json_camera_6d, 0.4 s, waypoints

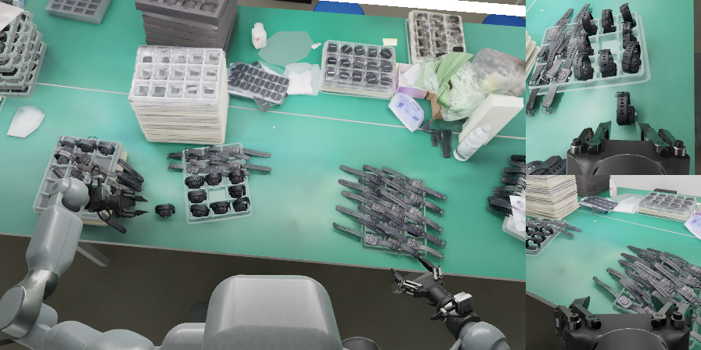R 417 261 1202, -31 -42 85, 93 -33 18, 89. L -401 108 1405, 54 16 82, 11 96 -26, 38. Camera 1414, 1 -43 -90
{"right": {"position": [0.417, 0.261, 1.202], "rotation": [-0.208, -0.844, -0.495, 0.926, -0.333, 0.178], "gripper": 0.089}, "left": {"position": [-0.401, 0.108, 1.405], "rotation": [0.831, -0.234, -0.504, 0.112, 0.959, -0.261], "gripper": 0.038}}

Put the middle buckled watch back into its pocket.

{"right": {"position": [0.417, 0.261, 1.202], "rotation": [-0.208, -0.844, -0.495, 0.926, -0.333, 0.178], "gripper": 0.089}, "left": {"position": [-0.353, 0.116, 1.456], "rotation": [0.831, -0.248, -0.498, 0.131, 0.957, -0.258], "gripper": 0.038}}
